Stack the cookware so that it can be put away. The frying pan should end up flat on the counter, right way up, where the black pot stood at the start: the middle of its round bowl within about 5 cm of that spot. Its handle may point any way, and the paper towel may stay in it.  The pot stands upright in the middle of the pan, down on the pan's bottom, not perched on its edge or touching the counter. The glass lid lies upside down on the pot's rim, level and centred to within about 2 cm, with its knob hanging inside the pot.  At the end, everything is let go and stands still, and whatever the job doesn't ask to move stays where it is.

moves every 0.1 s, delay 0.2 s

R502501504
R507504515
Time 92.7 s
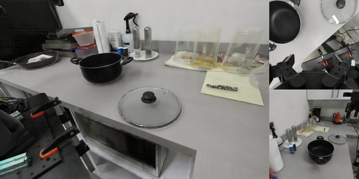C533 R440500376503600501533499406085

R513509531500498500500
R518516548500497501500
R519524563500496501500
R517534576500497501500
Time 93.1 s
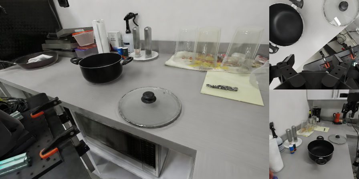C533 R444502386503600501535500406085

R511545586500496501500
R503556592499496501500
R493565593499496502500
R483572590499496501500
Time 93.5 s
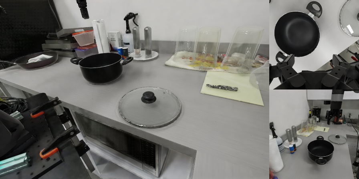C533 R448517416502600501539500408085

R476575582500496501500
R471573570500496501500
R470566556499497501500
R474553540
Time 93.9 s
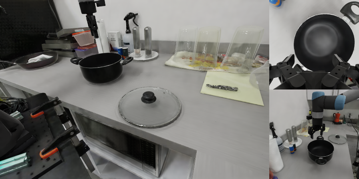C533 R441543446501600501544500410085

R482534524
R492516510
R497505502
hold
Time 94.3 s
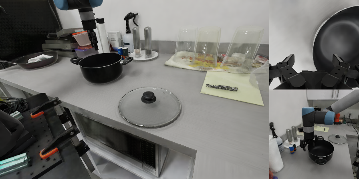C533 R434557457500600500545500411085

hold
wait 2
R499507499500499500460
R498513499500499500460
R498517499500500500460
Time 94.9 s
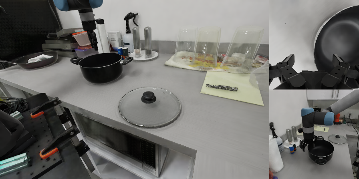C533 R434558457500600500545500411083

R498518499500500501473
R498516499500500501488
R499517499
R499517498
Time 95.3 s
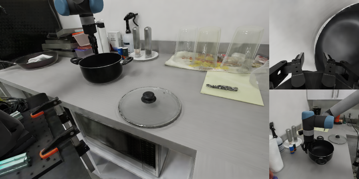C533 R433564457500600500546501411041

R500518498
R500518498
R500518499
R500518499
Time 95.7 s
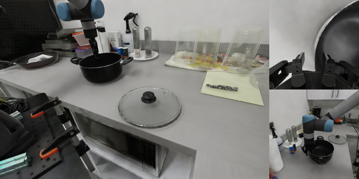C533 R433569457500600501546501411041

R500511498499500500460
R500505498499500500460
R499501498499500500460
R500500499500500500475
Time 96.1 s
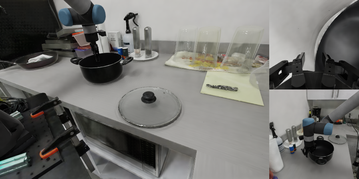C533 R433573457500600500546500411025

R500500500500500500490
R500499500
hold
hold
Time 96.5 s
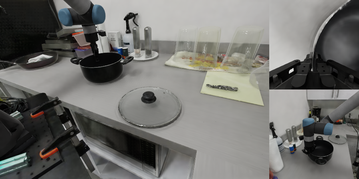C533 R433573457500600500546500411004

R500490500
R500480500
R500460500
R501446501
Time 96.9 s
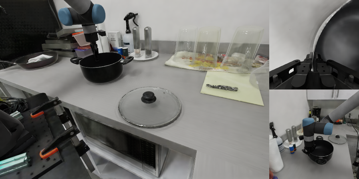C533 R433571457500600499546500411004

R501436501
R501436502
R501436501
R501436502
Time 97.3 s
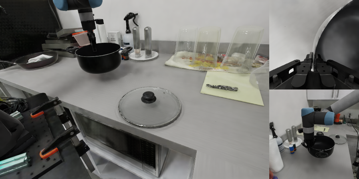C533 R433552457499600499546499411004

R501457501
R501479501
R501495501
R501496501
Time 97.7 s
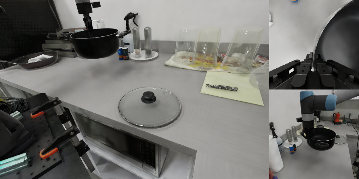C533 R433537457499600499546499411004

R501496501
R501496500
R500497500
R500498500
hold
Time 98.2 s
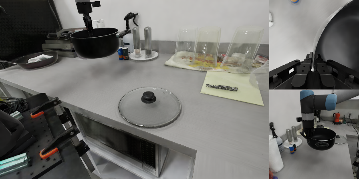C533 R433536457500600500546500411004

hold
R507500499
R525503496
R551506491
R579511483
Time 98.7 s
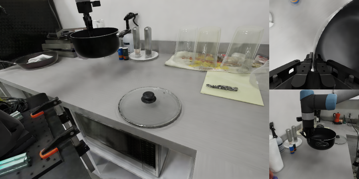C533 R436536457500600500546500411004

R601514473
R618517459
R630519444
R636521426
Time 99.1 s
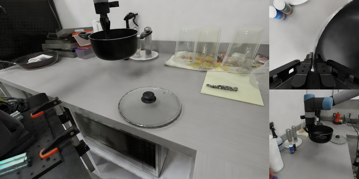C533 R469540448500600500546500411004

R588515448
R586516437
R593518420
R582516428
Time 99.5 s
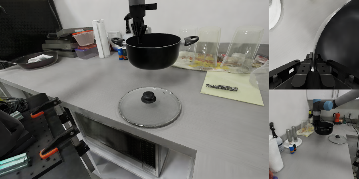C533 R506545428500600500546500411004

R574516422
R574518408
R565516417
R553514418
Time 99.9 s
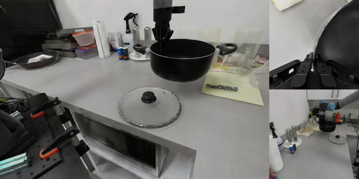C533 R539551395500600500546500411004

R549515412
R558519384
R542516402
R529512424
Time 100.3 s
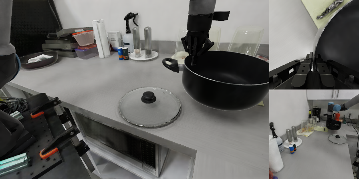C533 R559556362500600500546500411004

R517508453
R507505479
R502503495
R501502500
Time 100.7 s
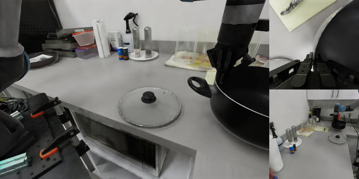C533 R566559342500600500546500411004

R501502500
R501502500
hold
hold
hold
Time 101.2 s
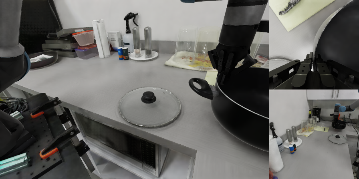C533 R566560342500600500546500411004

hold
R500506500
R500512500
R500517500
R499518500
R499518500
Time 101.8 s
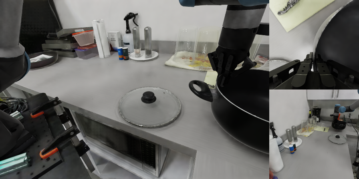C533 R567563342500600500546500411004

R498518500
R498518500
R498514500
R498511500
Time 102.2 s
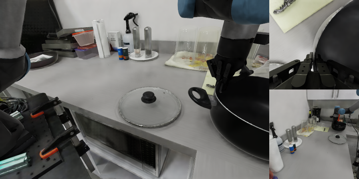C533 R567569342500600500546500411004

R498509500
R498507500500500500540
R498504500500500500540
R497502500500500501540
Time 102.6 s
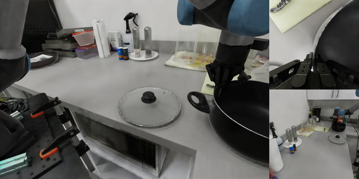C533 R567572342500600500546500411005

R497502500500500501533
R497502500500500501521
R498501500500500500510
R499483500
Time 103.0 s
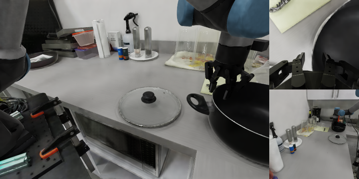C533 R567572342500600500546500411049

R499465500
R500447500
R500441500
R501459500
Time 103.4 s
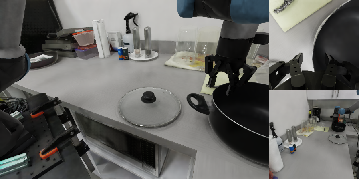C533 R566560342500600500546500411050

R501481500
R501498501
hold
hold
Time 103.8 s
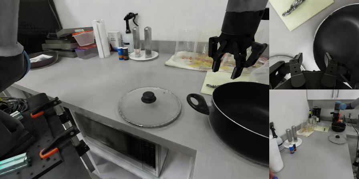C533 R566553342500600500546500411050

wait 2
R498500508
R490501530503498500500
R477504563505496500500
R460506596508493501500
R440508622510492502500
R417508639512490504500
